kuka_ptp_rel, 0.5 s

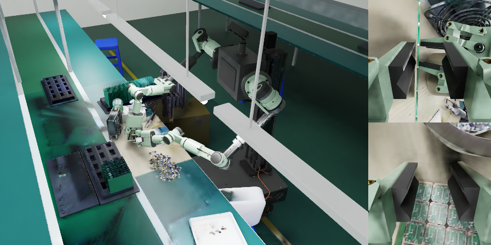R joints 155 -99 -91 -45 -4 99 119, 612 -154 20, 20 -13 -97, -97 11 -22, 27. L joints 42 85 -34 -69 -49 23 -69, 604 -64 76, 39 -81 -44, -7 -51 86, 25. Camera 867 1535 1282, -28 -78 -56, -94 34 0

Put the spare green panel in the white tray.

R: PTP_REL {A1 -0.03, A2 0.03, A3 0.00, A4 -0.06, A5 0.01, A6 0.02, A7 -0.03}
R: GRIP(27.1)
L: PTP_REL {A1 -1.07, A2 1.48, A3 -0.56, A4 -0.55, A5 5.77, A6 6.46, A7 -3.30}
L: GRIP(17.5)
